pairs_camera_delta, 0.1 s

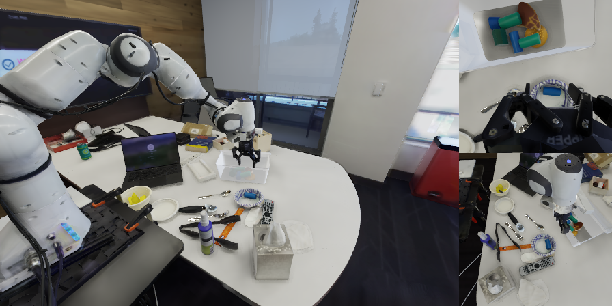R 91 63 950, 10 83 56, 93 13 -35, 74. Camera 654, -2 -89 -46

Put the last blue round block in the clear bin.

position x=+2 y=+24 z=-36 rotation rx=-4.3 ry=+1.8 rz=+2.1 grip=+1
